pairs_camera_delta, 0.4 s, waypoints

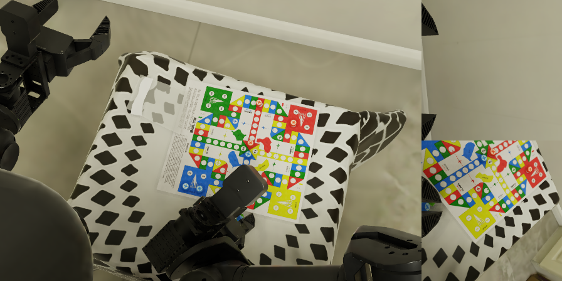R 55 133 929, 41 -1 91, 63 73 -28, 10. L -219 -233 931, 37 -73 57, 92 36 -14, 94. Camera 967, 0 -36 -93

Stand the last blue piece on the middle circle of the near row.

R: position x=-2 y=-12 z=+7 rotation rx=+7.0 ry=+0.8 rz=-17.0 grip=-6
